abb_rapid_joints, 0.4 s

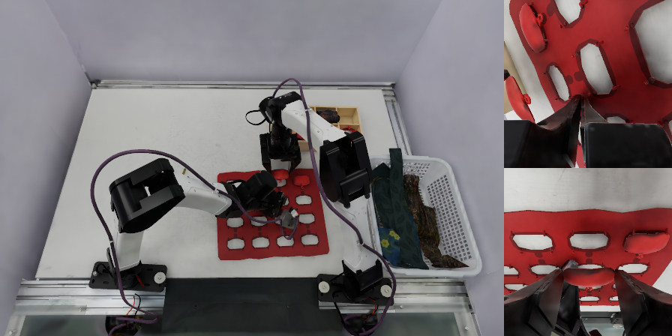R joints 30 128 108 -72 0 23, 331 -95 62, -3 -2 -100, 12 -99 1, 53. L joints -60 112 55 12 -3 64, 272 -76 17, 40 -59 -70, -69 30 -65, 0. Camera -184 -25 944, 51 1 -86, 5 -100 1
T_ROB_R: MoveAbsJ [30.0,128.1,108.0,-72.3,0.2,23.3], vmax, fine, tool0;
T_ROB_R: g_MoveTo 52.6;
T_ROB_L: MoveAbsJ [-59.5,111.9,55.4,12.3,-2.6,63.6], vmax, fine, tool0;
T_ROB_L: g_MoveTo 0.0;

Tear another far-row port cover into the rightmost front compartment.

T_ROB_R: MoveAbsJ [29.9,126.3,108.9,-73.1,0.1,23.2], vmax, fine, tool0;
T_ROB_R: g_MoveTo 40.0;
T_ROB_L: MoveAbsJ [-59.5,113.0,54.4,9.1,-2.2,63.3], vmax, fine, tool0;
